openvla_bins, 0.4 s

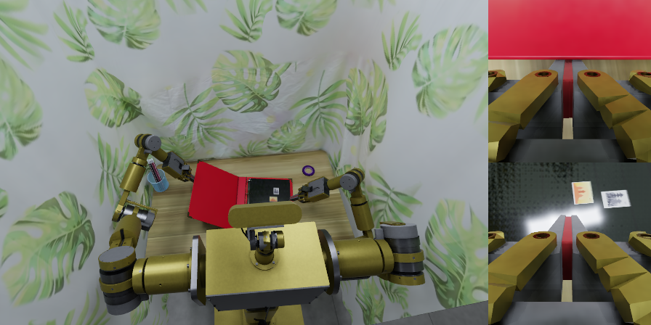R 246 180 1342, -61 36 70, 15 -82 56, 0. L -253 90 1365, 49 52 70, -6 82 -56, 0. Camera 1306, -3 -57 -82

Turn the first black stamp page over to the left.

142 135 138 127 129 127 0 118 136 142 129 123 131 0
